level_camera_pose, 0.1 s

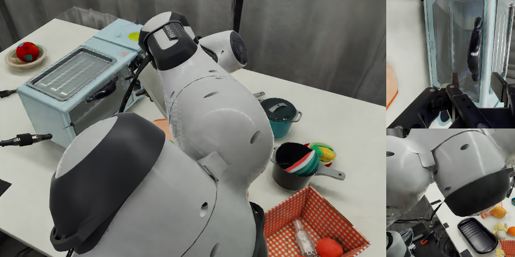R -154 559 714, -71 58 40, -50 -81 30, 47. Camera 790, 0 71 70, 100 0 0
R462640429429558540450419530047

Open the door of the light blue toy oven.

R460639427429559539448419528047
